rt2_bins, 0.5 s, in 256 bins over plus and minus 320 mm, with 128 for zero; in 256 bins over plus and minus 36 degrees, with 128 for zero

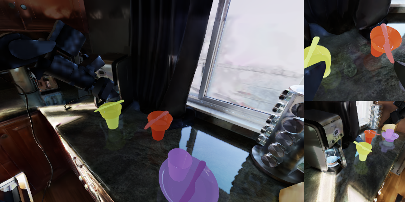R 354 6 293, 76 1 -64, 1 -100 0, 86. Camera 139 -385 478, 68 57 -47, 65 -76 2

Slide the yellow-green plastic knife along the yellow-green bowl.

0 144 151 112 137 157 115 0
